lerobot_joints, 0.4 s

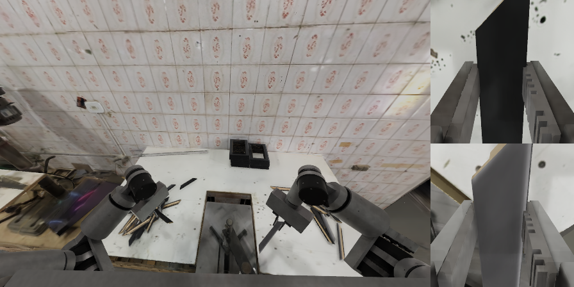R joints 137 -84 34 91 55 -107 -66, 331 -240 121, -14 14 -98, -75 -67 1, 18. L joints -108 -97 132 -100 -7 117 -104, 390 287 97, 1 0 -100, 85 -52 0, 18. Torso joints 113. Base. Camera 78 -2 779, 77 3 -64, 2 -100 -2
{"right_j1.pos": 136.9, "right_j2.pos": -84.4, "right_j3.pos": 34.0, "right_j4.pos": 90.5, "right_j5.pos": 55.0, "right_j6.pos": -107.2, "right_j7.pos": -65.6, "right_grip.pos": 23, "left_j1.pos": -107.6, "left_j2.pos": -96.6, "left_j3.pos": 132.3, "left_j4.pos": -99.8, "left_j5.pos": -7.4, "left_j6.pos": 116.9, "left_j7.pos": -104.1, "left_grip.pos": 23, "t1.pos": 113.0, "forward.pos": 0.0, "left.pos": 0.0, "turn_left.pos": 0.0}

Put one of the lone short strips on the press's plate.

{"right_j1.pos": 138.5, "right_j2.pos": -87.0, "right_j3.pos": 31.9, "right_j4.pos": 81.4, "right_j5.pos": 54.0, "right_j6.pos": -101.9, "right_j7.pos": -69.0, "right_grip.pos": 0, "left_j1.pos": -107.6, "left_j2.pos": -96.6, "left_j3.pos": 132.3, "left_j4.pos": -99.8, "left_j5.pos": -7.4, "left_j6.pos": 116.9, "left_j7.pos": -104.1, "left_grip.pos": 0, "t1.pos": 113.0, "forward.pos": 0.0, "left.pos": 0.0, "turn_left.pos": 0.0}
